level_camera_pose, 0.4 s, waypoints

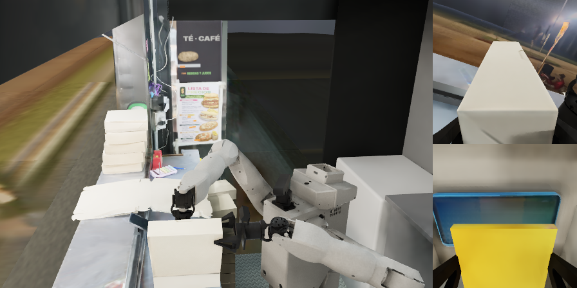R -128 890 1274, -3 100 -4, 9 -3 -100, 81. L 0 722 1126, -100 0 -9, -9 -34 94, 71. Base. Head -52 9. Camera 980, 0 34 94, 100 0 0
R468722568497600496509497400081 L500680532400500491491466594071 B500500500 E500500

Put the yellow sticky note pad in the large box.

R468737570501600500509500400074 L500680531400500491491466594072
